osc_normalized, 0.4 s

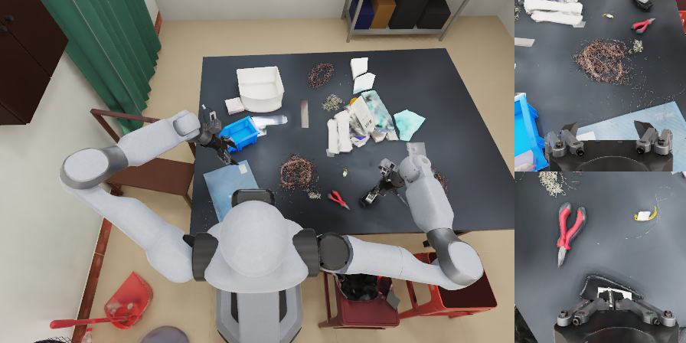R 318 -536 76, 10 15 -98, 83 -56 0, 5. L 454 70 223, 4 -54 -84, -100 -7 0, 82. Camera -142 -8 1231, 46 -1 -89, -4 -100 -1

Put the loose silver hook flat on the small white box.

[0.009, -0.061, -0.151, 0.004, -0.001, -0.053, 0.97, 0.000, 0.000, 0.000, 0.000, 0.000, 0.000, -0.85]
